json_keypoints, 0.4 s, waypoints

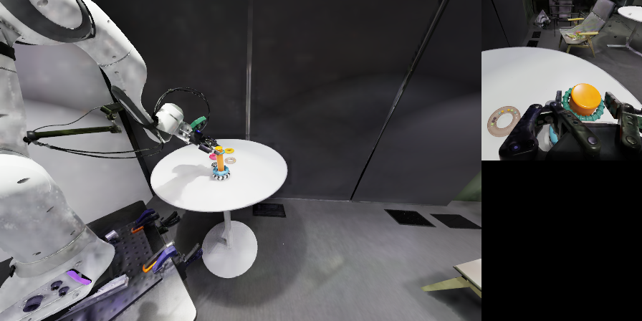R 590 93 175, 56 -67 -50, -76 -65 2, 65. Camera 192 -485 498, 61 63 -49, 72 -70 -1
{"arm": {"points": [523.6, 173.2, 234.3, 622.4, 121.0, 173.6, 558.3, 65.9, 175.5]}}

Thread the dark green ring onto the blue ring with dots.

{"arm": {"points": [525.2, 178.3, 171.1, 616.9, 119.7, 111.1, 567.8, 78.2, 111.1]}}
